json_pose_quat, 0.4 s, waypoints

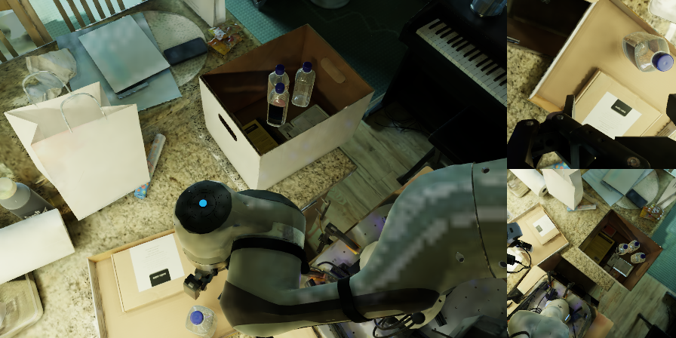R 228 355 301, 2 3 -100, -30 95 2, 89. Camera 50 408 1067, 36 -29 -89, -63 -78 1
{"arm": {"position": [0.228, 0.355, 0.301], "rotation": [0.012, -0.152, 0.988, 0.012], "gripper": 0.089}}

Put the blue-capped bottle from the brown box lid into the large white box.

{"arm": {"position": [0.222, 0.451, 0.229], "rotation": [0.001, -0.149, 0.989, -0.004]}}
